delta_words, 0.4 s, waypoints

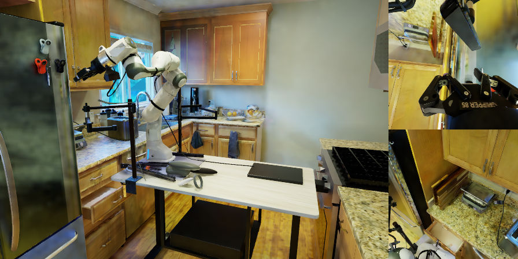R -591 12 1330, -85 51 16, -14 7 -99, 65. Camera 578, 0 20 98, 100 0 0

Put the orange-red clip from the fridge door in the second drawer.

R left 44 up 62 near 136 tipaway 6 ccw 3 tipleft 23 open 1
